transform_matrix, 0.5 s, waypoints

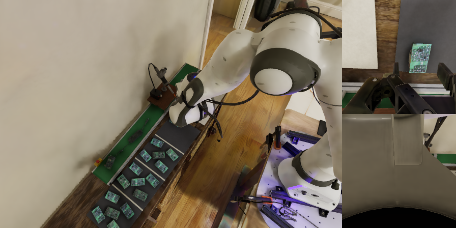R 557 -41 80, 18 1 -98, 0 100 1, 59. Camera 311 430 993, 27 -43 -86, -85 -53 0
matrix: -0.983 -0.002 0.181 0.557 0.000 1.000 0.009 -0.041 -0.181 0.009 -0.983 0.080; gripper: 0.059

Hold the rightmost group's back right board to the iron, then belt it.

matrix: -0.978 0.037 0.203 0.566 0.037 0.999 -0.006 -0.029 -0.203 0.002 -0.979 0.066
